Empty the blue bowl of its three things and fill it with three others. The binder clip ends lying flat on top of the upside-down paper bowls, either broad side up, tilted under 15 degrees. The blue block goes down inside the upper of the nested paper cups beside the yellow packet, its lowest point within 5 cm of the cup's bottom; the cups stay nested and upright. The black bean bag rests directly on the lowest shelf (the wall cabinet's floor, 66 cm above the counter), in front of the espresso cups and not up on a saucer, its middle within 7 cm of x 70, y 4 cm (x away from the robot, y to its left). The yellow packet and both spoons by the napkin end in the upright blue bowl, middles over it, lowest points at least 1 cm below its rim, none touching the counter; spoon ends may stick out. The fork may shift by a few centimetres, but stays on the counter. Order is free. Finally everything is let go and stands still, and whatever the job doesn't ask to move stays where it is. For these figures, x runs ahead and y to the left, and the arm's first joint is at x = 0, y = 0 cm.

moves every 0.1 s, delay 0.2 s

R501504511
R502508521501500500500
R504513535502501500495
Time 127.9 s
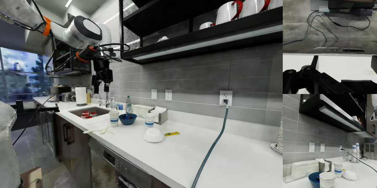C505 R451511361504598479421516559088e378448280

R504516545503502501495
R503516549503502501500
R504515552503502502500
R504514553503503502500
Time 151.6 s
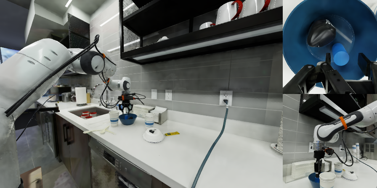C505 R464571467500600497400500495050e431472358

R501513507503500499500
R501514507503500499500
R501513507503500499500
R501512507503499499500
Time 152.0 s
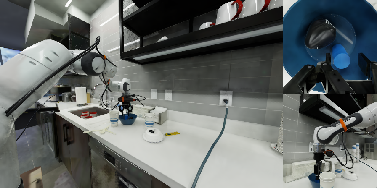C505 R463574467500600497400499495050e432473359

R501511506503499498500
R501509506503499498500
R501508506503500499500
R501507506503500499500
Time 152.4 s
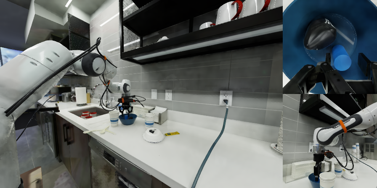C505 R463576467500600497400500495050e432473359

R502507506503500499500
R501507506503500499460
R501507506503500499460
R501506505502500499460
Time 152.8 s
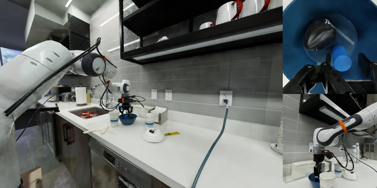C505 R463576467500600498400500495049e432473359

R501504503501500500463
R501502502501500500470
R500502501501500500470
R500502500500500500470
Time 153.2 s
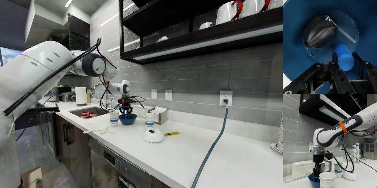C505 R464577468501600500400501495030e432474359

R500502499
R500502499
R500502499
R500502499
R500502499
R500502499
R500502499
R500502499
R500502499
R500502499
R500502499
R500502499
R500491499
R500481499
R501462498500504500490
R502443498500508500490
R509426492499513500490
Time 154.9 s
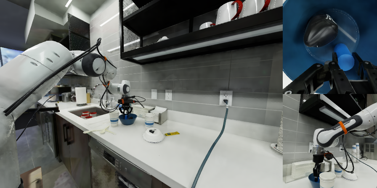C505 R464577469501600501400501495030e432473359

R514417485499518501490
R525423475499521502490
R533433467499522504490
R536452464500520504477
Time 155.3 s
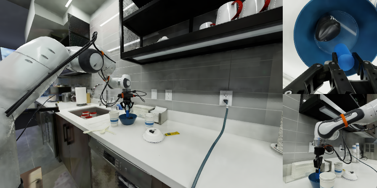C505 R468562468504600501400504508026e431469356

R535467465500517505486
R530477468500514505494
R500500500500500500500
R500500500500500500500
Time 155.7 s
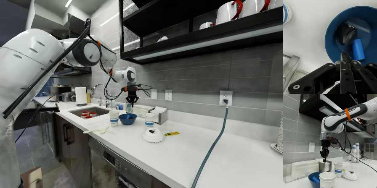C505 R482549459505600500404505528000e431465351

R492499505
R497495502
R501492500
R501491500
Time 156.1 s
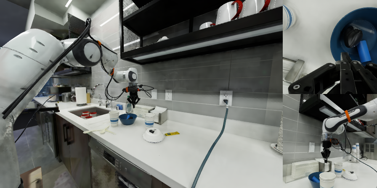C505 R484551458505600500405504530000e432465351

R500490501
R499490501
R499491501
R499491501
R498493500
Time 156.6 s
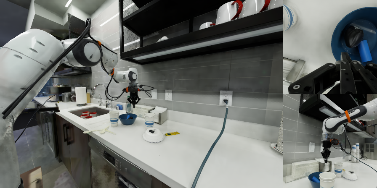C505 R485551458505600500405505530000e432465351

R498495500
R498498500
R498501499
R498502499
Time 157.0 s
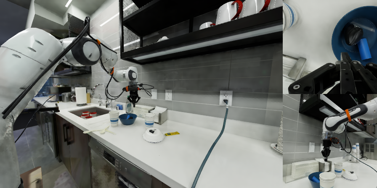C505 R485549458506600501405505530000e432465350

R498502499
R492508505498497502514
R486515512498495502509
R479523521497493503522
